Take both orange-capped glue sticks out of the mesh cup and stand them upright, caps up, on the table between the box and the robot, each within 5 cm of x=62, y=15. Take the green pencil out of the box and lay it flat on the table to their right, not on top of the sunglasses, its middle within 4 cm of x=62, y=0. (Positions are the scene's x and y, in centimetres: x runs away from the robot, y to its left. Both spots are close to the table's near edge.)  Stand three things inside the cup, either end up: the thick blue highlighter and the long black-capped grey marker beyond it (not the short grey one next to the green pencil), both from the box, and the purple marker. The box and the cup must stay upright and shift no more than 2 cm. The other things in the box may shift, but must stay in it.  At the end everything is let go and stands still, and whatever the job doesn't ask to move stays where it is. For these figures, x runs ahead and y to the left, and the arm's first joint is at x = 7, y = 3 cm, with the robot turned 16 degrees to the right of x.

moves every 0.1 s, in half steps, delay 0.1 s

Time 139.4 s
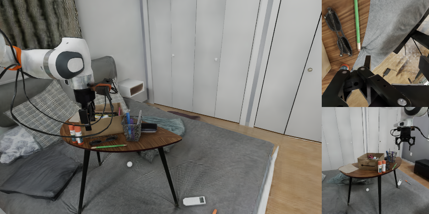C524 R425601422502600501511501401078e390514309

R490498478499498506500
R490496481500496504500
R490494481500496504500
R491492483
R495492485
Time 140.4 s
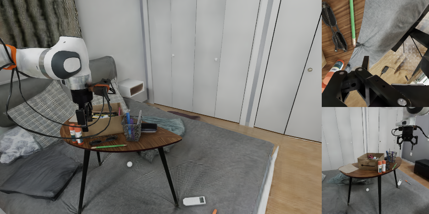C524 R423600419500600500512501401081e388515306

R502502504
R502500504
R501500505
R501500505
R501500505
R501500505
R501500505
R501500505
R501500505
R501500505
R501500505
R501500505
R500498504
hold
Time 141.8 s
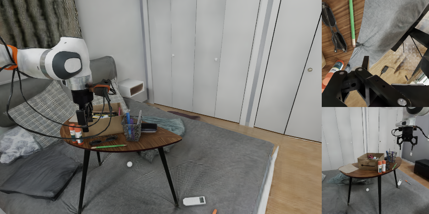C524 R423601419499600500512500401081e388515306

hold
hold
hold
hold
hold
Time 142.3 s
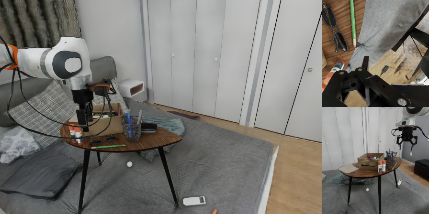C524 R423600419499600500512500401081e388515306

hold
hold
hold
hold
hold
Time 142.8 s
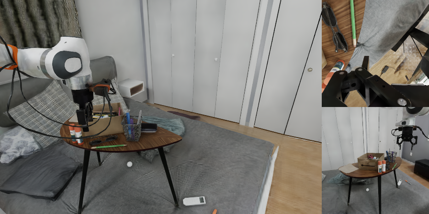C524 R423600419499600500512500401081e388515306

hold
hold
hold
hold
hold
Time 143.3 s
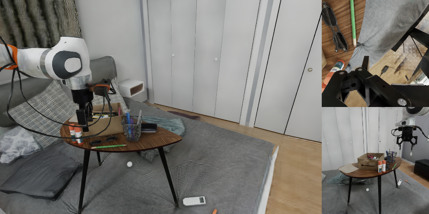C524 R423600419499600500512500401081e388515306

done
